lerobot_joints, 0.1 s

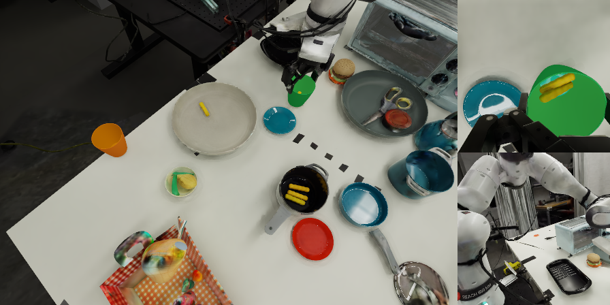R joints 30 46 -53 -118 55 135 -35, 527 -228 69, 0 0 -100, 40 92 1, 77. Camera 699 -755 654, -29 34 -89, 76 65 0
{"j1.pos": 29.5, "j2.pos": 46.3, "j3.pos": -53.2, "j4.pos": -117.7, "j5.pos": 55.5, "j6.pos": 135.5, "j7.pos": -34.7, "grip.pos": 88}

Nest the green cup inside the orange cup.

{"j1.pos": 31.6, "j2.pos": 44.5, "j3.pos": -55.9, "j4.pos": -118.6, "j5.pos": 53.1, "j6.pos": 134.2, "j7.pos": -33.1, "grip.pos": 42}
